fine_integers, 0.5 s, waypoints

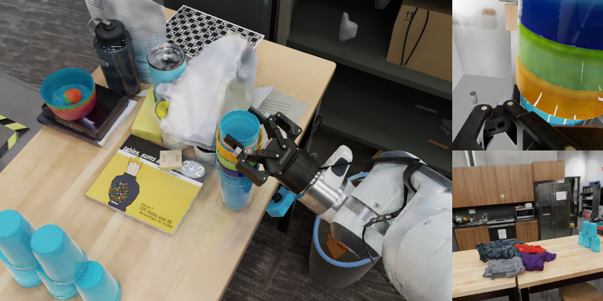R 642 321 258, 22 91 34, -97 23 0, 74. Camera 145 159 910, 54 20 -82, 35 -94 0
64165,32121,25801,-8127,10241,11555,7406

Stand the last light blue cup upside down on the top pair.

64165,32121,28301,-8107,10264,11657,5301
